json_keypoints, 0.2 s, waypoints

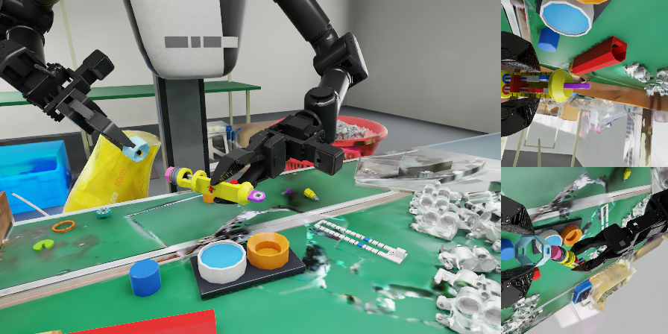R 219 -191 200, 70 57 -43, 68 -35 64, 42. L 381 -74 151, 38 -90 -22, 20 -15 97, 33. Camera 835 -222 366, -85 39 -34, 42 91 -2
{"right": {"points": [135.0, -258.9, 252.3, 198.3, -180.2, 180.6, 240.1, -201.8, 220.2]}, "left": {"points": [335.5, 33.5, 176.9, 386.3, -78.4, 176.4, 376.0, -70.4, 125.3]}}

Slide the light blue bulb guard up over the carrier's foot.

{"right": {"points": [141.9, -248.2, 239.3, 215.6, -168.8, 182.7, 244.5, -187.1, 213.2]}, "left": {"points": [331.8, 34.2, 170.3, 380.5, -76.8, 164.4, 370.4, -73.4, 129.5]}}
